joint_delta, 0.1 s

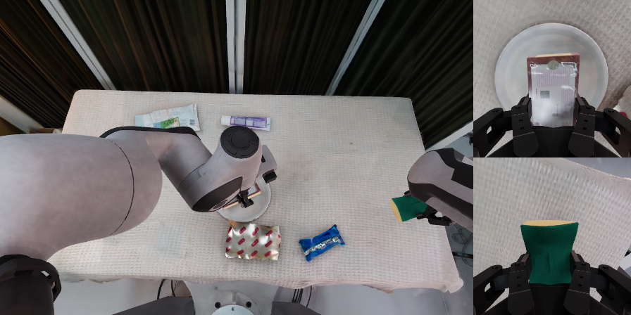R joints -18 2 -13 -147 4 145 -7, 377 -467 120, -3 5 -100, -95 -31 1, 44. L joints -1 19 -29 -138 22 152 -31, 409 -14 59, -1 2 -100, -89 -46 0, 48. Camera 197 -30 846, 37 3 -93, 5 -100 -1

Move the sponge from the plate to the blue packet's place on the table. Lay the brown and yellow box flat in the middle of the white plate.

R487547495543536493448460 L476542527521532526466460
